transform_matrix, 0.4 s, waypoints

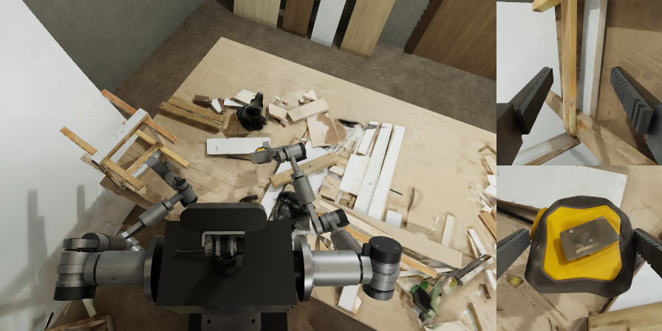R 591 -122 130, 55 15 -82, 25 -97 0, 78. L 536 382 101, 58 58 -58, -31 -50 -81, 45. Camera -144 -38 1314, 49 -1 -87, -1 -100 1
right matrix: 0.795 0.251 0.553 0.591 0.204 -0.968 0.146 -0.122 0.572 -0.003 -0.821 0.130; gripper: 0.078
left matrix: 0.756 -0.308 0.578 0.536 -0.645 -0.502 0.576 0.382 0.113 -0.808 -0.578 0.101; gripper: 0.045

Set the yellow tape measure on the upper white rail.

right matrix: 0.694 0.531 0.485 0.538 0.435 -0.847 0.305 -0.019 0.573 -0.001 -0.819 0.219; gripper: 0.037
left matrix: 0.621 -0.353 0.700 0.440 -0.687 -0.674 0.270 0.264 0.377 -0.649 -0.661 0.134; gripper: 0.046
